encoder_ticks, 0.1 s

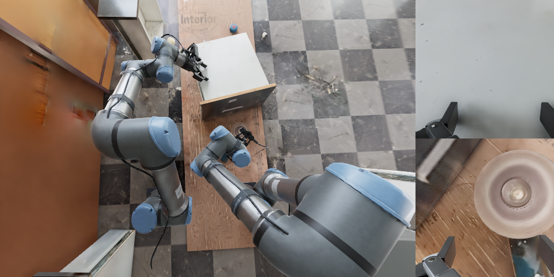R joints -45 -102 -130 -204 -68 -96, 369 -206 151, 43 -10 -90, -62 -75 -21, 88. L joints -88 -138 -71 -68 40 87, 752 -62 221, -5 -77 -64, -99 -5 13, 88. Camera 267 -24 975, 11 -3 -99, -5 -100 2
1539,892,565,-270,1277,953,88,1046,479,1246,1278,2505,3042,88

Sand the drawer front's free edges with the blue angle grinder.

1550,850,567,-344,1199,878,88,1045,477,1244,1277,2507,3043,87
